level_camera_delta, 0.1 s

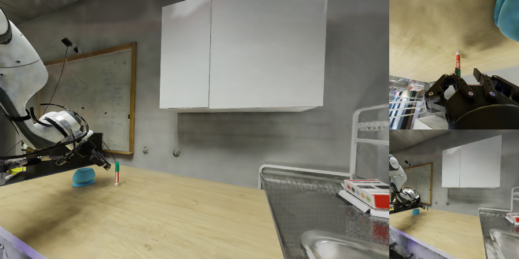R -456 222 727, 61 72 32, -48 2 88, 48. Camera 325, 0 1 100, 100 -3 0

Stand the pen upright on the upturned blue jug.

R506501490503498499501
